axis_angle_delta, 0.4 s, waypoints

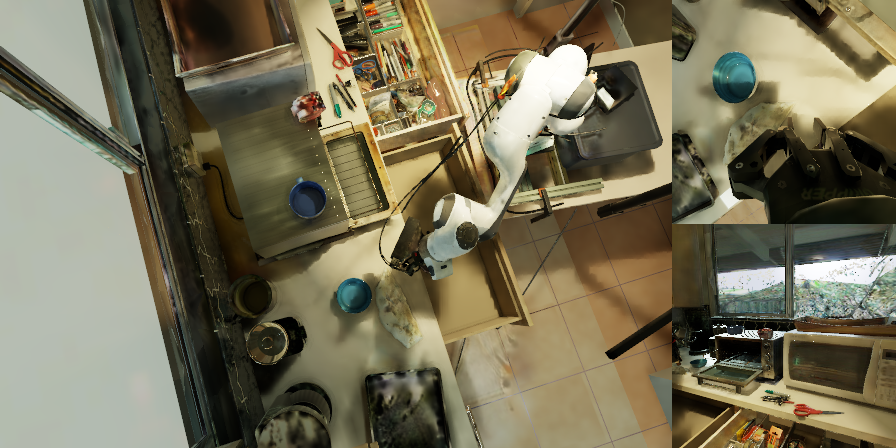R 555 410 346, 36 3 -93, -59 -76 -26, 37. Camera 796 507 1773, -3 -18 -98, -98 19 0

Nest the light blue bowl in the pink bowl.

position: 12.7 2.3 -1.5; rotation: 0.13 -0.04 0.99 10.4; gripper: 3.6
